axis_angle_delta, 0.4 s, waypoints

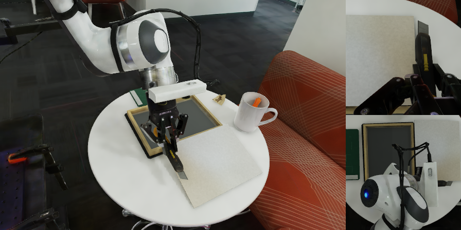R 516 -66 85, 0 -56 -83, -100 -6 4, 25. Camera 326 -390 551, 37 64 -67, 90 -43 9

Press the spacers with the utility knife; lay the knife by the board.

position: -5.8 -2.8 -1.5; rotation: -0.92 -0.40 0.05 6.6; gripper: 0.1
